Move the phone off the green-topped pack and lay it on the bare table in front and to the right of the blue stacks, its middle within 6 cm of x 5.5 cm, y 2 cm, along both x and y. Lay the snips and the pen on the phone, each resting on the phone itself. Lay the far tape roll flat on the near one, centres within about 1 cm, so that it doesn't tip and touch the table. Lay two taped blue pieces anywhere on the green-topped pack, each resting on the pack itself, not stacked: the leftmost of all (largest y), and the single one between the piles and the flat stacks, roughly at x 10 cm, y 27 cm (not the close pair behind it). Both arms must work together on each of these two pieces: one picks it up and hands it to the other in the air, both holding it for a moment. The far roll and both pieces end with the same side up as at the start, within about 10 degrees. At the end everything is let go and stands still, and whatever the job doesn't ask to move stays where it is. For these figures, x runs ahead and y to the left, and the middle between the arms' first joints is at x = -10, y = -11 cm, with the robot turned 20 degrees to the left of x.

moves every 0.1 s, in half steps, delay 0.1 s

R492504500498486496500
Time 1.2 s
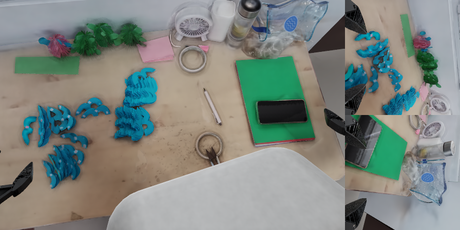C575 R615697315467561572591501541093e584652201 L392695278527558576594500466093e435641167

R484508501496474492500
R474516499493460488500
R466520498489448485500e591466515
R468522500489444483500e594462529
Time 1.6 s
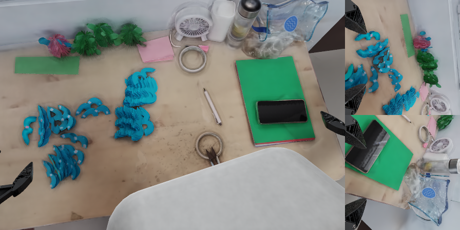C575 R611699315456565562580496561093e592650203 L392695278527558576594500466093e435641167

R466524496489444481500
R464524498489444481500
R464520500489444481500
R466520502489444483500
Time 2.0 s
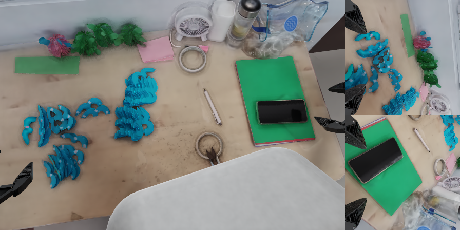C575 R603703314445576535547493588093e607643212 L392695278527558576594500466093e435641167

R466520502489444483500
R470518504491448483500
R470516504491448483500
R478512505493460488500e518472563
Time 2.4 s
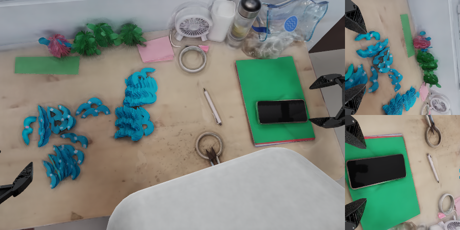C575 R595708313447585503503498600093e614638227 L392695278527558576594500466093e435641167

R484506505496474492500e517474545
R494504500496486494500
R496502502
hold
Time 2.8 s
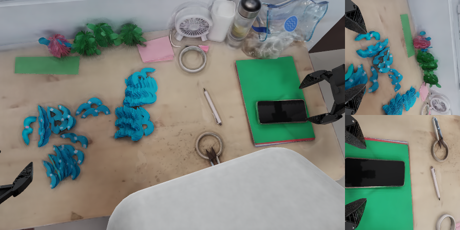C575 R593709314451587495491500600093e616635234 L392695278527558576594500466093e435641167

hold
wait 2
R490522497500502500500
R478546495
R467560490500504502500
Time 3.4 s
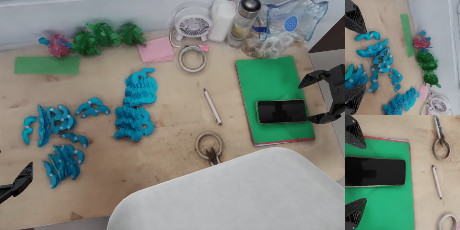C575 R592711314451587496492500600093e615635235 L392695278527558576594500466093e435641167

R466562492
R472558492
R476554497
R484536501
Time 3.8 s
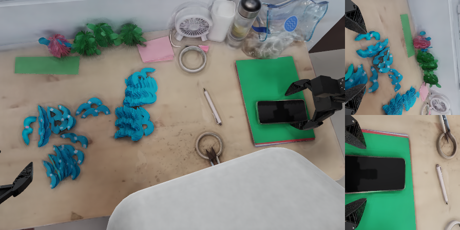C575 R586725313451587497493500600093e610639236 L392695278527558576594500466093e435641167

R490520499
R496508502
R498502502
hold
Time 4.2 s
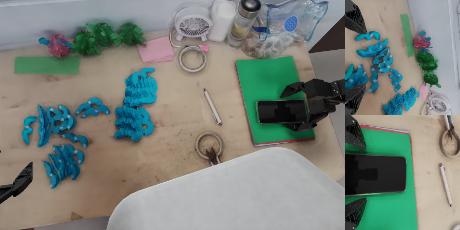C575 R585728312451587497494500600093e609640237 L392695278527558576594500466093e435641167

hold
R498500502500502500460
R498500502500502500460
R498500500500500500460
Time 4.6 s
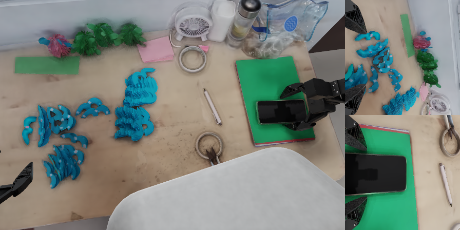C575 R585728313451587497494500600078e609640237 L392695278527558576594500466093e435641167

R498500500500500500460
R498500500500500500460
R498500500500500500460
R498468500
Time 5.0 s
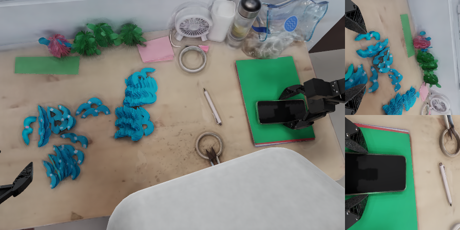C575 R585728313451587497494500600078e609640236 L392695278527558576594500466093e435641167

R498438498
R461428488502496500490
R422436471502490500490
R386464453502484502490
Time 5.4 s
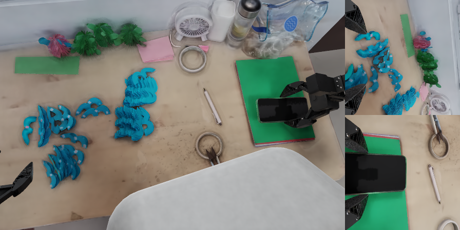C575 R580717311451587496493501600078e611640231 L392695278527558576594500466093e435641167

R379488449502486500490
R373500445500486500490
R371498447500484502490e479516483
R371498447500484502490e478516491
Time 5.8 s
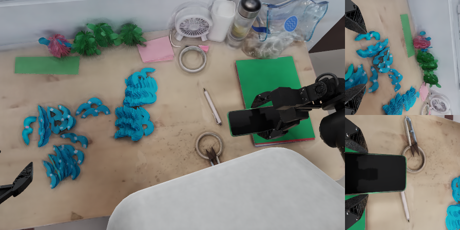C575 R552714300452587491483500599078e605645223 L392695278527558576594500466093e435641167

R373498447500484500490
R369496446500484502490
R369496446500484502490
R371496449502486502490
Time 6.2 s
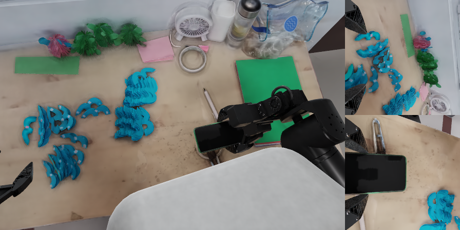C575 R527715289453587486473501596078e597649222 L392695278527558576594500466093e435641167

R369494448502486502490
R369494448500484502490
R371494449500484502490e442516527
R379500451500486502490e444512531
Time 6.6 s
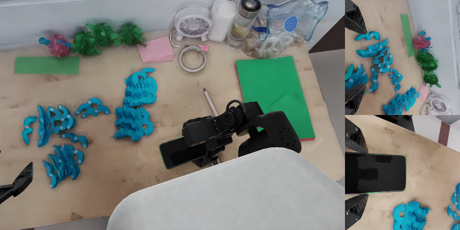C575 R504714280454587483465500594078e586654223 L392695278527558576594500466093e435641167

R384506453500484500490
R420530467500490500490
R453552481
R486566491e495498518
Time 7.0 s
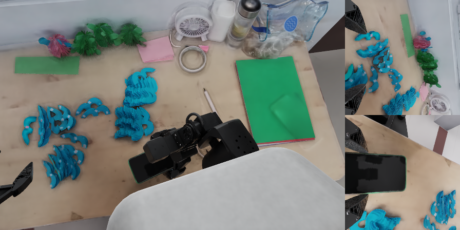C575 R484720272455587480458500591078e576656227 L392695278527558576594500466093e435641167

R494562494e503496522
R506542502
R504524502
R500508502
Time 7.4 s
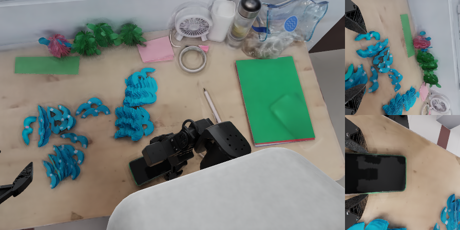C575 R483729271455587479458500591078e575655229 L392695278527558576594500466093e435641167

R500504502
R502504500
R502504500
R502504500
R502504502
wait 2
R502504500500498498516
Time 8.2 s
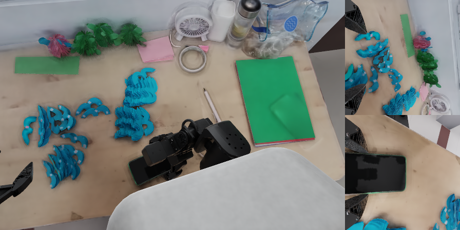C575 R482729271455587479458500591078e575655229 L392695278527558576594500466093e435641167

R502504500500498498516
R502502500500500500513
R500498500500500500507
hold
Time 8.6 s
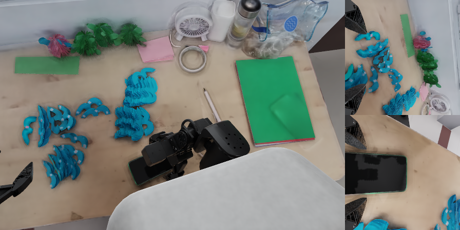C575 R483729271455587479457500590093e575655230 L392695278527558576594500466093e435641167

hold
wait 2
R500468500
R500436500
R508410502502494502500
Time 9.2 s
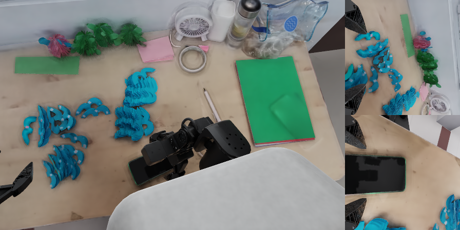C575 R483725271456587478457501590093e576655230 L392695278527558576594500466093e435641167

R524400503502488502500
R539434512504466500491e547478561
R547470515506446500491e547466585
R565498518508440496486
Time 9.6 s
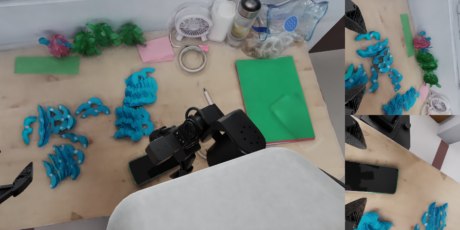C575 R489709270461587469436499577087e583652238 L392695278527558576594500466093e435641167

R569504516506440496490
R571506516504440496487
R571506518504442496491e520454577
R571506518504442496487e514450577
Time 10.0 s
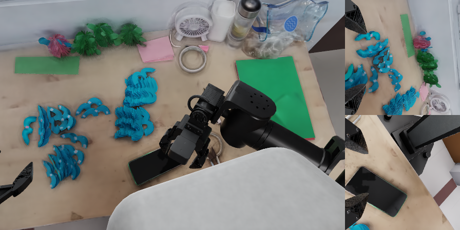C575 R503709271479588458409497540073e588644253 L392695278527558576594500466093e435641167

R573506518506440496490
R571506516506440496486
R569506514504440496490
R565504514504442496487e489456555
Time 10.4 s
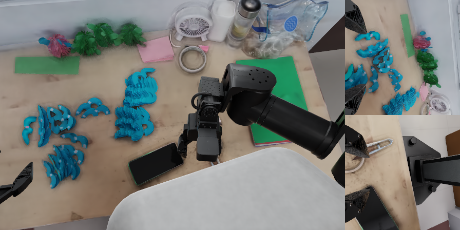C575 R518710273500590456400498495058e588636264 L392695278527558576594500466093e435641167

R563504514504444496491e489452555
R553502515504458496492
R535502512502470496495
R516502505502486498500
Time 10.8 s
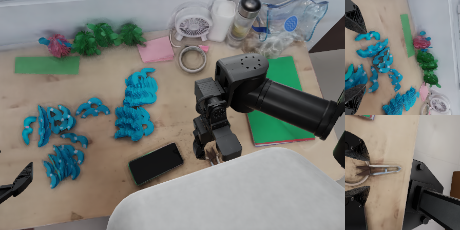C575 R527711275514591460406500466049e586630271 L392695278527558576594500466093e435641167

R504500502e501486512
Re503486510
R504498502
hold
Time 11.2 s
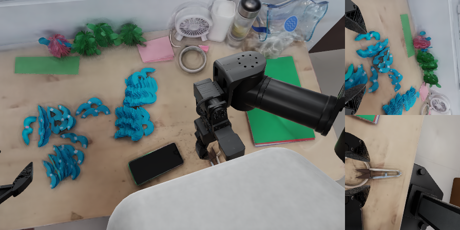C575 R529711275516591462407501462047e586629273 L392695278527558576594500466093e435641167

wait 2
R505520488
R507540476498498500500
R512550471
R512554473e498502500
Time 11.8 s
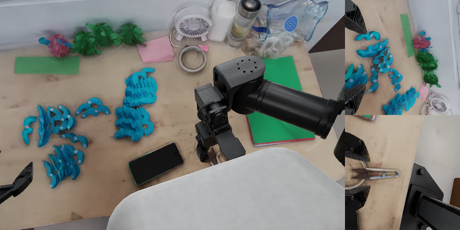C575 R530717272516591462408500462047e585630272 L392695278527558576594500466093e435641167

R509550476e496498504
R513544489
R504530494
R502518492
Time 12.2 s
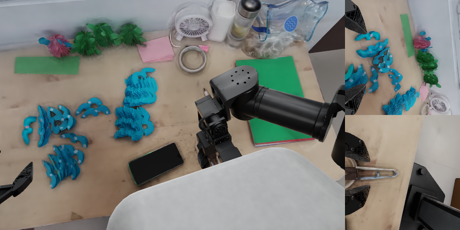C575 R531725269516591461408500462047e584631272 L392695278527558576594500466093e435641167

R502508496
R502504498
hold
hold
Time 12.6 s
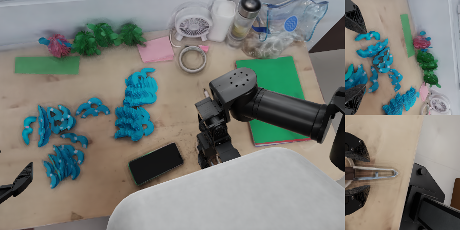C575 R531727269516591461408500462047e584632271 L392695278527558576594500466093e435641167

R500502498500500500460
R500502498500500500460
R500500500500500500463
R500500500500500500482
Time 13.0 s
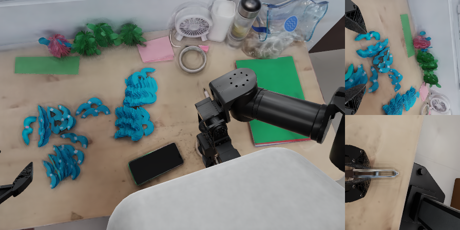C575 R531727269516591461408500462018e584632271 L392695278527558576594500466093e435641167

R500500500500500500483
R500500500500500500483
hold
R500468500
R500436500
R482422503500512502490
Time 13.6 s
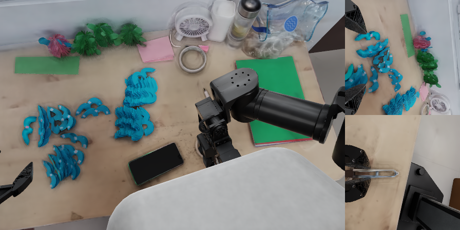C575 R532721268517590460408501462018e586630271 L392695278527558576594500466093e435641167

R464422504500524504490
R452450501498542504490e532478504
R444478501496556504490e530488496
R446492501496558502490
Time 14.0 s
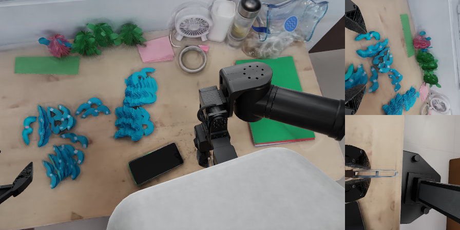C575 R522711268502590456400499492018e593628271 L392695278527558576594500466093e435641167

R438496496494558504490
R434496492494558504490
R434496492494560504490
R432494492494560506490
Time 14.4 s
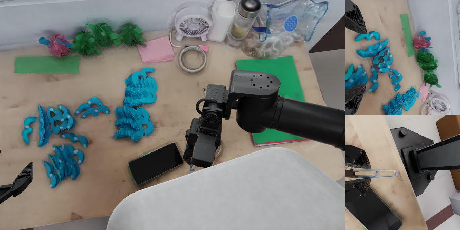C575 R510711269484588456405498531018e597630266 L392695278527558576594500466093e435641167

R434496492494560504490
R434496492494558504490
R432494490492558506490e491546445
R438496490492558506490e485550439
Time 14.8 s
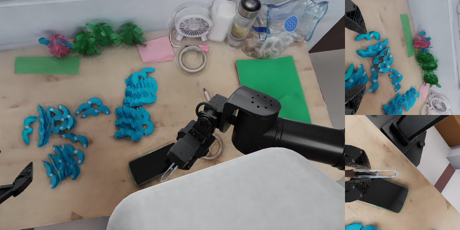C575 R495711269462586467432499574018e597637257 L392695278527558576594500466093e435641167

R444502491494558506490
R454520491496538504490
R463534490496520504490
R482552499498510500490
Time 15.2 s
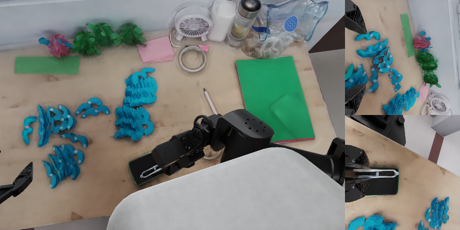C575 R486715268451584477457499590018e593644248 L392695278527558576594500466093e435641167

R498560498
R502544498
R502526498
R500508500
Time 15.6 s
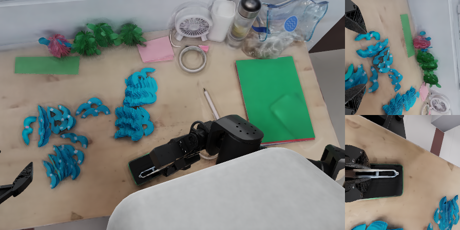C575 R485723268451584477458500591018e591646247 L392695278527558576594500466093e435641167

hold
hold
hold
R500500500500500500516
R500500500500500500516
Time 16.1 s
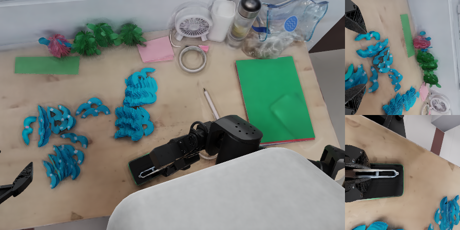C575 R485724268451584477458500591019e591646246 L392695278527558576594500466093e435641167

R500500500500500500513
R500500500500500500506
hold
hold
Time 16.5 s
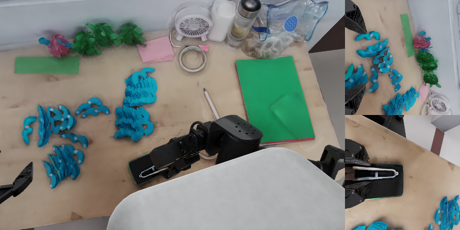C575 R485724268451584477458500591032e591646246 L392695278527558576594500466093e435641167

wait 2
R500470500
R500440500
R511424519502512502500
R526426534502526500500
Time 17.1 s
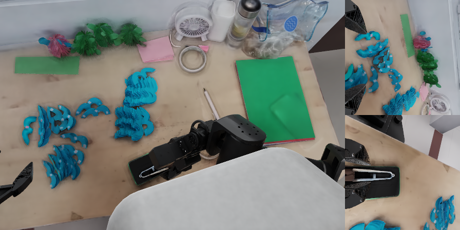C575 R486717268451584478460501592033e593646246 L392695278527558576594500466093e435641167

R544456543500544500500
R547480547500554502500
R561496546498558498500
R559496547498558500500
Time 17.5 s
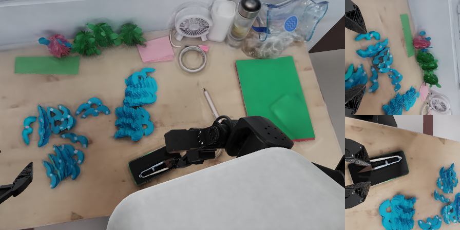C575 R497709279448585498497500600033e598646237 L392695278527558576594500466093e435641167

R559496549498558500500
R561498550498560500500
R557496549498560500500e460526424
R561498550498560500500
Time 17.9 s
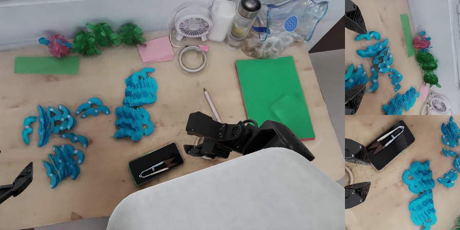C575 R509709289452586518535500594033e596650225 L392695278527558576594500466093e435641167

R559498549498560500500
R563500550498560500500
R559498551500558500500
R561500552498560500500
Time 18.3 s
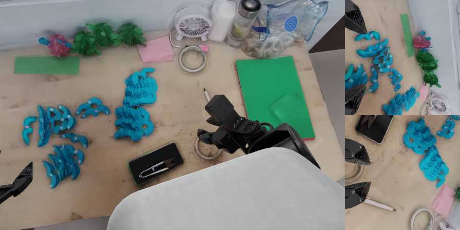C575 R522709300464586536571500570033e583654213 L392695278527558576594500466093e435641167

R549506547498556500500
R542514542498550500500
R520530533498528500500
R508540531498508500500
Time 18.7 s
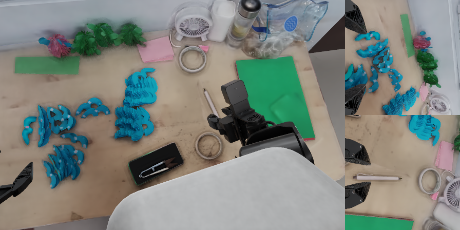C575 R531711309480587546591500541033e566657209 L392695278527558576594500466093e435641167

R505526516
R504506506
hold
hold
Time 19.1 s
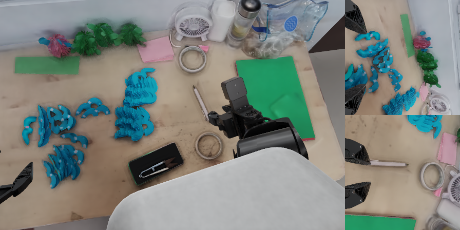C575 R533715312481587545592500539033e564657211 L392695278527558576594500466093e435641167

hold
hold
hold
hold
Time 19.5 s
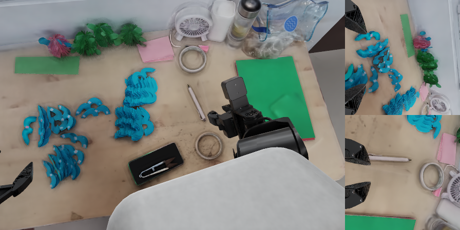C575 R532715312481587545592500539033e564657211 L392695278527558576594500466093e435641167

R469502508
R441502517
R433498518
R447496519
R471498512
